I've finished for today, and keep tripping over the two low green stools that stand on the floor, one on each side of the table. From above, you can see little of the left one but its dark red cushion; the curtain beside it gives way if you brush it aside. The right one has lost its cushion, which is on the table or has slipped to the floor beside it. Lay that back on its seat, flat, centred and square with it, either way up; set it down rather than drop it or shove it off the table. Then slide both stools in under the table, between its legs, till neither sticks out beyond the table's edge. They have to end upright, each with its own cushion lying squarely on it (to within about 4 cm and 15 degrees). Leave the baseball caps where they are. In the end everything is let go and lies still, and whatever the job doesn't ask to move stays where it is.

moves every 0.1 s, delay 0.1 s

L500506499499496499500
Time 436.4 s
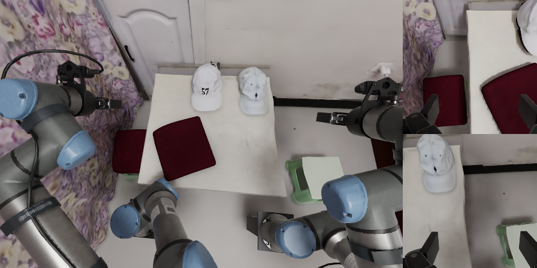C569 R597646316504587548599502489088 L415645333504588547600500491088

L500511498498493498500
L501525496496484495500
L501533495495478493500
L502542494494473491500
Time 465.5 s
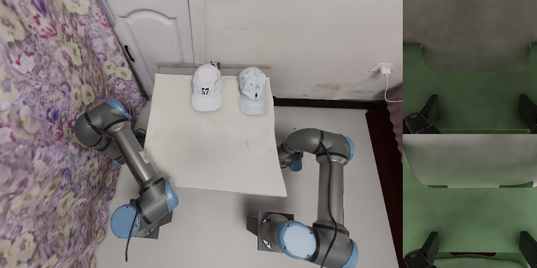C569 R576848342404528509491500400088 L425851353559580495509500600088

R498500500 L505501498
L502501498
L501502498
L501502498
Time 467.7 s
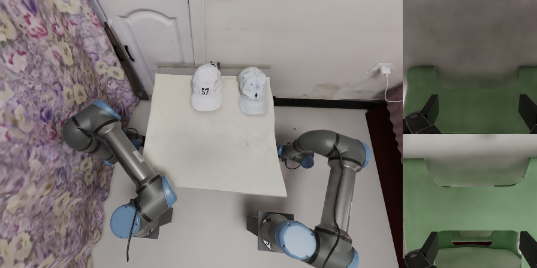C569 R594844340405529509491499400088 L407847354560580494509500600088

R539452498500500489500 L459449505
R530441499499500485500 L469438505500500498500
R526437499498500483500 L473434504
R523434500498500481500 L476431504
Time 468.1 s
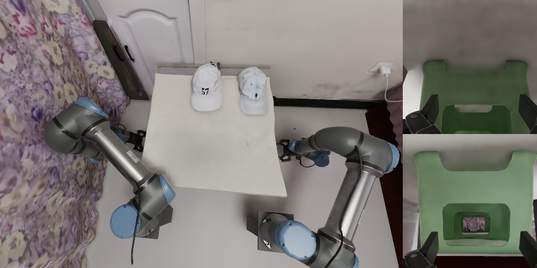C569 R608826339410544508491500400088 L393828355561579494509501600088

R524434500498500481500 L476431503500500499500
R524434500499500482500 L476432503
R523434499499500482500 L476432503500500498500
R520440499499500484500 L478437503
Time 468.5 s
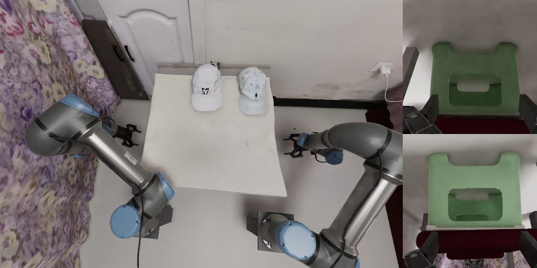C569 R617802338423564507491499400088 L385803356563577493509501600088

R518446500499500485500 L480443503501500499500
R513462500499499490500 L485460503
R509474500499499493500 L489473502
R503489500 L495488501
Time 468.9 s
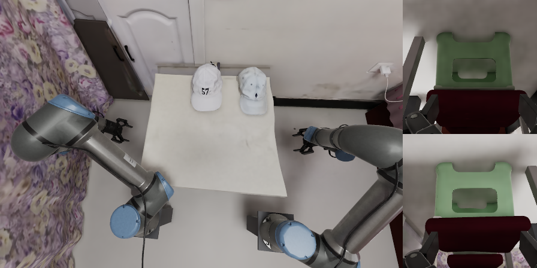C569 R623785338435576506491499400088 L378785357564577494509500600088

R501494501 L497494501
L499498501
hold
hold
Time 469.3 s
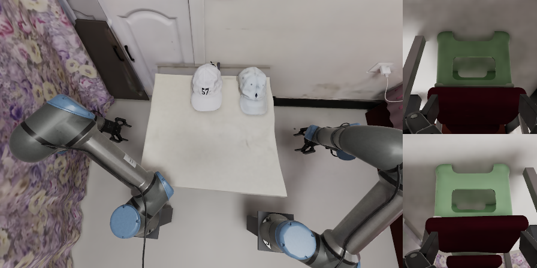C569 R624783338436577505491499400088 L378783357564577494509500600088

hold
hold
hold
hold
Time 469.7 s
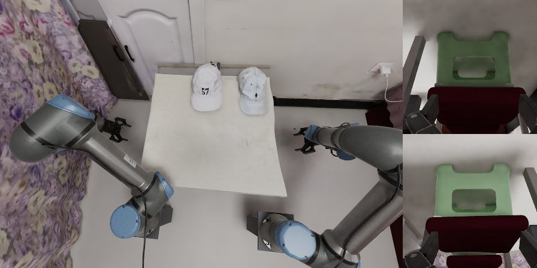C569 R624783338436577505491499400088 L378783357564577494509500600088

hold
hold
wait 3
L502491499
L503482498
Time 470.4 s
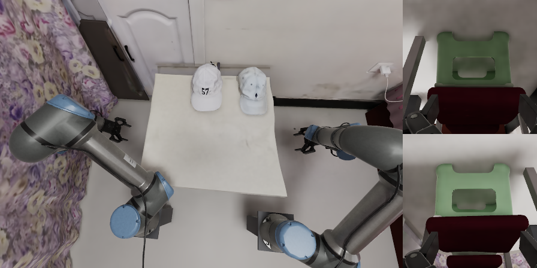C569 R624783338436577505491499400088 L378783357564577494509500600088

L508458495
L511442494
L514427492
L515425492
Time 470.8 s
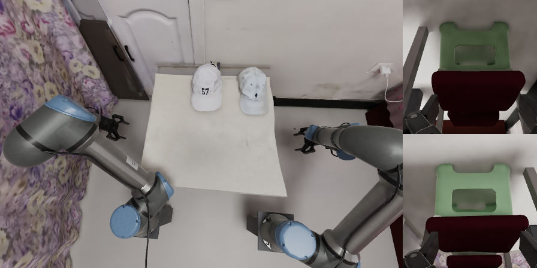C569 R624783338436577505491499400088 L380767355564577494509500600088

L520428491501501501500
L524433491503503503500
L534442489505507507500
L540448488507510511500
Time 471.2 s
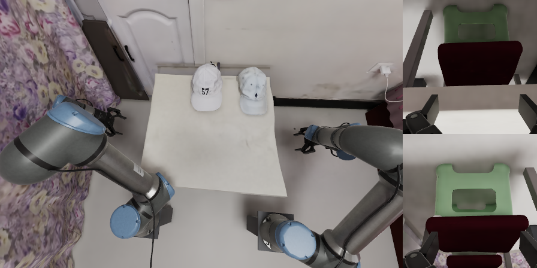C569 R624783338436577505491499400088 L388741352562579494512498599088

L551459487510514515500
L556465488513516518500
L564471487515518520500
L566472487515519522500
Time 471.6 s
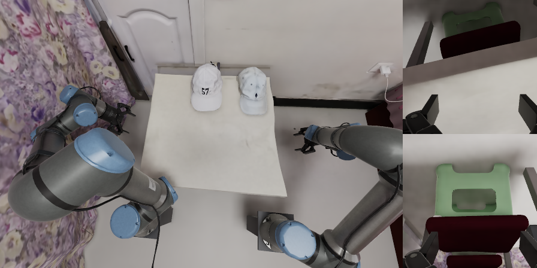C569 R624783338436577505491499400088 L407726347544590496530489595088

L561477488514518520500
L555479490512516518500
L537486493509511512500
L526490495506508508500
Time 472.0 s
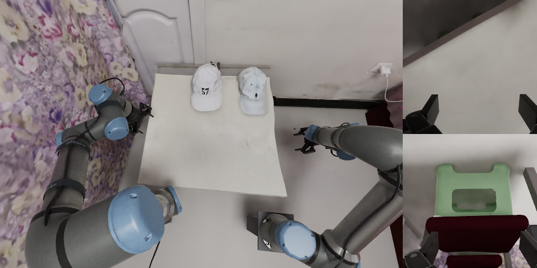C569 R624783338436577505491499400088 L428717343521598506553484583088

L510497498502503503500
L505499499
hold
hold
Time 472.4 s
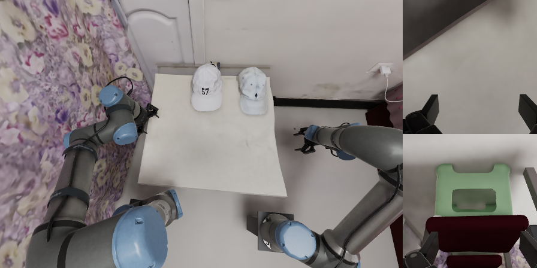C569 R624783338436577505491499400088 L432715342516598508558484580088

hold
hold
hold
hold
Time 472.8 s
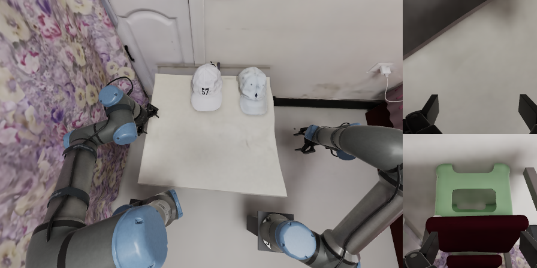C569 R624783338436577505491499400088 L432716342516598508558484580088

hold
hold
hold
hold
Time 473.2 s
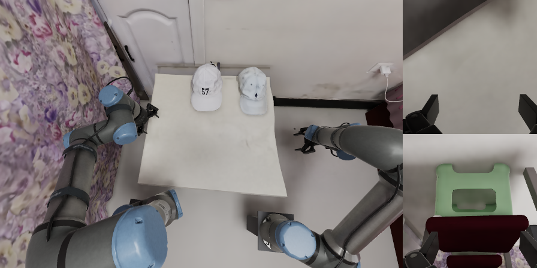C569 R624783338436577505491499400088 L432716342516598508558484580088

hold
hold
hold
hold
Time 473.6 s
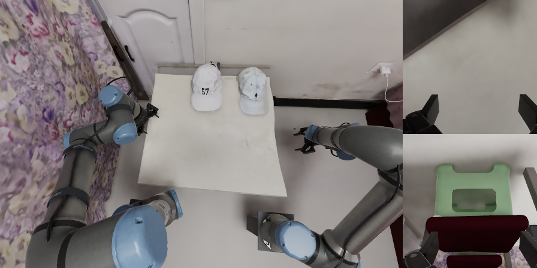C569 R624783338436577505491499400088 L432716342516598508558484580088

hold
hold
hold
hold
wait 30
done
